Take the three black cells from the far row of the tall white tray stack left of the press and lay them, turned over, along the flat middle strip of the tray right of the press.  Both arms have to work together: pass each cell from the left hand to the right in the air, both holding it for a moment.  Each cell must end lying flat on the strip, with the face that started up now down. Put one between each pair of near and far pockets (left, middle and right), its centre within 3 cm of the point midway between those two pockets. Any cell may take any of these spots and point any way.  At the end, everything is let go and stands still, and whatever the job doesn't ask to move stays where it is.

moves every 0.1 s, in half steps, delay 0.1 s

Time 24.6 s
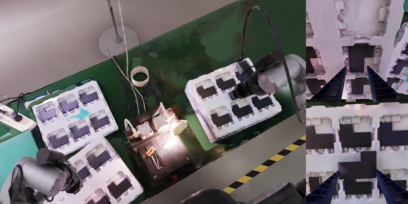C569 R591715342491597523593500538079e627642272 L429722260500600500437500577047e410650196

R496516500 L503514499
R497514501 L501512498
R496514503502498501490 L500512500
R496514500 L503514499
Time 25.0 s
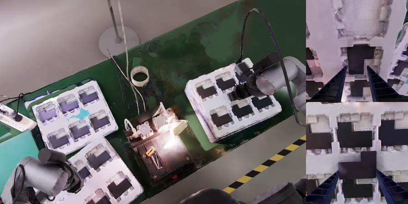C569 R591719342491597523593500538079e627643272 L429725260500600500436500577047e410651196

R497514501 L503512499
R498514499 L501512498
R497508501 L501510498
R497506501 L502508496
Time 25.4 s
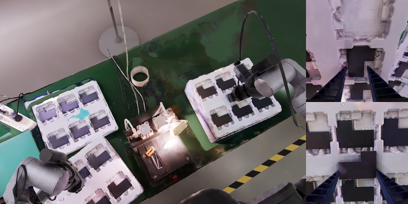C569 R591721342491597523592500538079e626644272 L429727260500600500436500577047e410651196

R497506501 L503506499e497492501
R497504501 L503504499e497492501
R497504501
R497502501500498500514 L498500499500500500483
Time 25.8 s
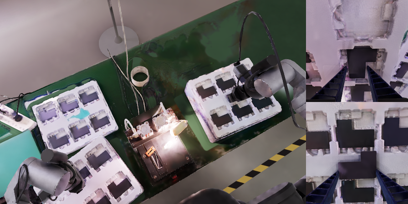C569 R591722342491597523592500538079e626645272 L430727260501600500437500577047e410651196

R497502501500498500511 L498502499500500500483
R499502502502500501507 L500502500500500500491
L500500500500500500492
L500500500500500500492
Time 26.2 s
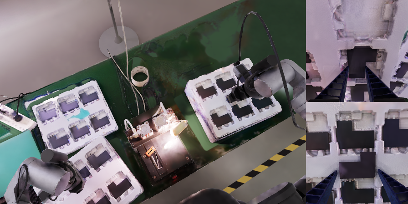C569 R591722342491597524592500538089e626645272 L430727260501600500437500577038e410651196

L500500500500500500492
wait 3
R498478499498500504510 L500478500502500496490
R495456497498500508510 L500456500504500493490
R479430493496500520505 L503426506512504482490
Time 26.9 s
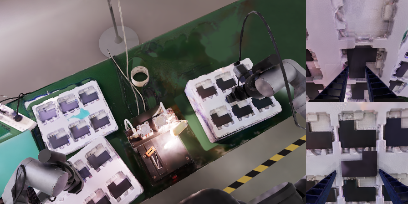C569 R590719341488597523592502538096e627644272 L430725260503600500436501577038e409649195

R458418481492500532500 L509406509518506471490
R444418481491500534500 L514400517519502469490
R434424475489500533500 L525402521519502469490
R424430472488500534500 L537406529521504470490
